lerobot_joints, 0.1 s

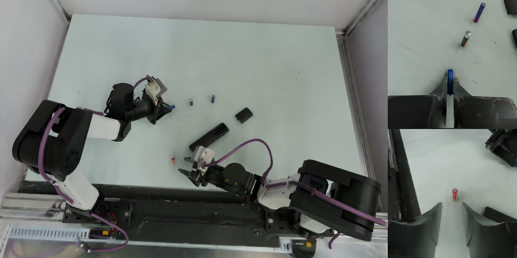R joints 67 98 17 68 0 1, 149 50 64, 37 90 -22, 92 -38 0, 34. L joints -14 106 34 42 37 12, 360 123 27, 53 -74 -41, -78 -62 11, 10. Camera -27 21 821, 36 1 -93, 5 -100 1
{"right_j1.pos": 66.9, "right_j2.pos": 98.1, "right_j3.pos": 17.2, "right_j4.pos": 68.3, "right_j5.pos": -0.4, "right_j6.pos": 0.6, "right_grip.pos": 37, "left_j1.pos": -13.6, "left_j2.pos": 105.8, "left_j3.pos": 33.8, "left_j4.pos": 41.6, "left_j5.pos": 36.9, "left_j6.pos": 12.2, "left_grip.pos": 10}

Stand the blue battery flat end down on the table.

{"right_j1.pos": 66.9, "right_j2.pos": 98.1, "right_j3.pos": 17.2, "right_j4.pos": 68.3, "right_j5.pos": -0.4, "right_j6.pos": 0.6, "right_grip.pos": 37, "left_j1.pos": -17.2, "left_j2.pos": 96.8, "left_j3.pos": 41.8, "left_j4.pos": 12.3, "left_j5.pos": 33.2, "left_j6.pos": 11.0, "left_grip.pos": 0}
